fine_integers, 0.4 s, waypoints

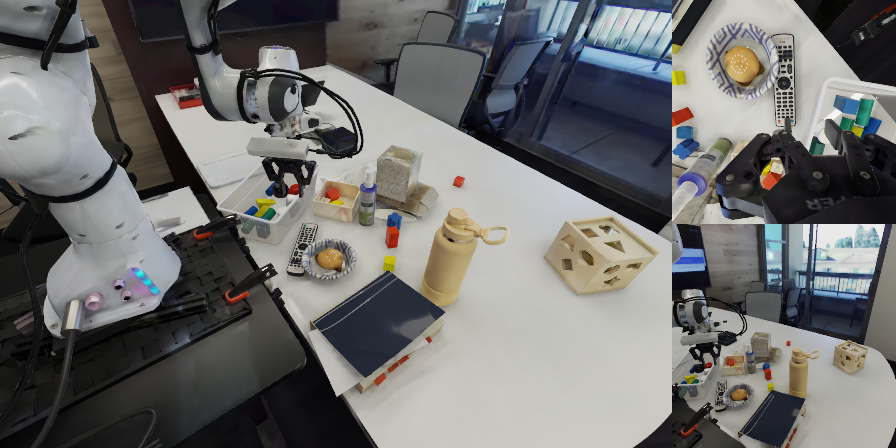R 383 104 181, -5 -7 -100, -69 72 -2, 48. Camera 81 -543 684, 43 62 -66, 82 -57 0
38327,10365,18104,11408,-28517,731,4760

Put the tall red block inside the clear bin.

52129,260,16450,15270,-27093,176,5505
